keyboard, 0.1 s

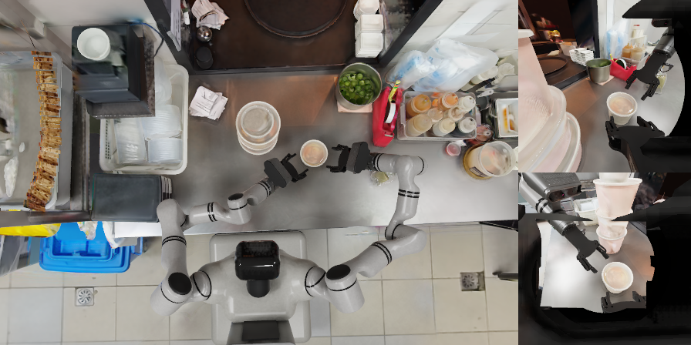R 271 1448 192, -56 81 17, 29 0 96, 62. L 149 1451 171, 63 62 47, 61 -1 -80, 62. Camera 1537, 1 100 10, 100 -1 0

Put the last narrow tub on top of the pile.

R> a2 f8 L> d1 f9 w1
